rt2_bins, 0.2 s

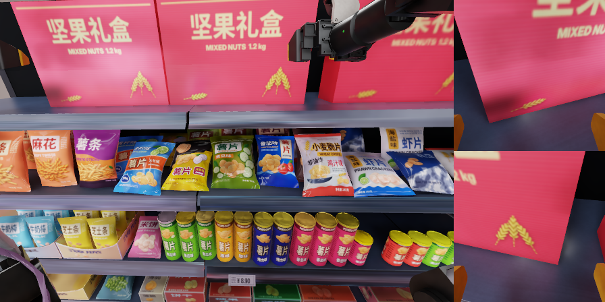R 375 -188 133, 94 24 -24, 25 -97 -1, 93. L 376 554 136, 95 -27 -18, -27 -96 1, 93. Camera -132 -7 111, 91 5 -40, 4 -100 -2

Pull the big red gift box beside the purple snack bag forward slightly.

0 128 128 128 128 128 128 0 128 128 128 128 128 128 0
